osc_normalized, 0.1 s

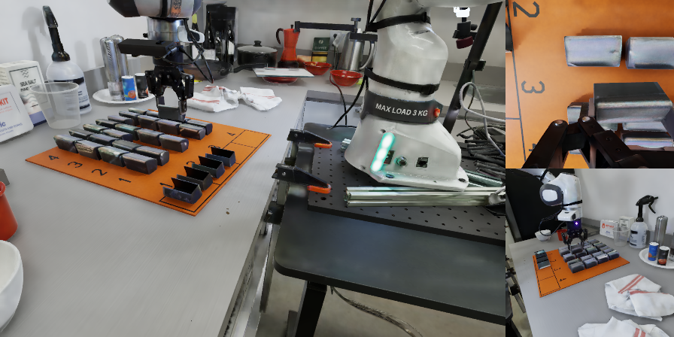R 524 -54 89, -3 7 -100, 100 -9 -4, 64. Camera 94 594 350, 25 -83 -50, -95 -32 5

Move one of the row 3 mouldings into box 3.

[-0.069, -0.001, 0.005, 0.076, -0.011, 0.000, -0.18]
